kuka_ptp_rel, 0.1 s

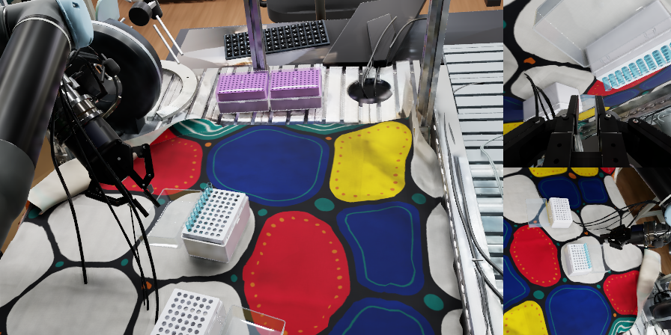R joints 15 -45 47 -55 -119 -12, 583 99 113, -37 -61 -70, 68 -69 25, 20. Camera -1 -248 738, 72 20 -66, 14 -98 -13

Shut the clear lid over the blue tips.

PTP_REL {A1 0.56, A2 0.62, A3 -0.21, A4 0.74, A5 -0.82, A6 -0.56}
GRIP(20.1)
